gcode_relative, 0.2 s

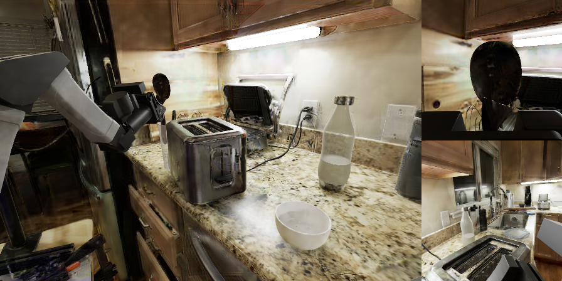R 482 333 227, 78 53 33, 55 -84 4, 16. Camera 171 -364 341, 58 76 -30, 79 -61 -3

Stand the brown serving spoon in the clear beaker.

G91 G1 X-0.4 Y0.4 Z0.7 A0.0 B0.0 C0.0 S0.0
